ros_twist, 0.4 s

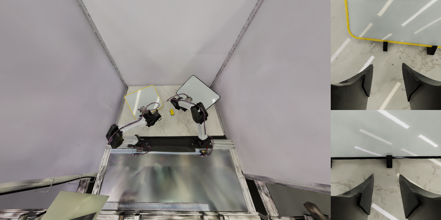R 388 -194 62, 45 -72 -53, -84 -55 3, 46. L 236 226 119, 68 49 -55, 62 -79 6, 55. Camera -165 16 949, 50 2 -86, 1 -100 -2

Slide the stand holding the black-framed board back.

right_twist: {linear: {x: 0.010, y: -0.047, z: -0.051}, angular: {x: 0.00, y: 0.00, z: 0.02}}
right_gripper: {position: 0.038}
left_twist: {linear: {x: 0.000, y: 0.000, z: 0.000}, angular: {x: 0.00, y: 0.00, z: 0.00}}
left_gripper: {position: 0.055}
